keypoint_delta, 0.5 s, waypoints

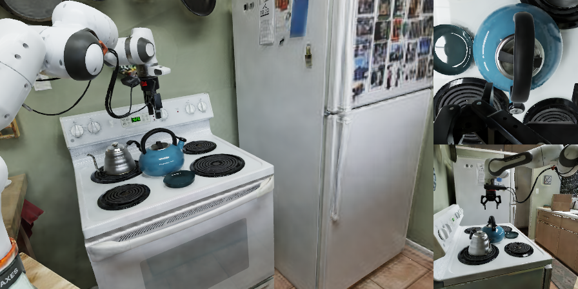R -285 275 1143, 0 100 -1, -51 1 86, 88. Camera 516, -3 35 94, 100 8 0

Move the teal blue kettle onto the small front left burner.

R501567499498499495500502496
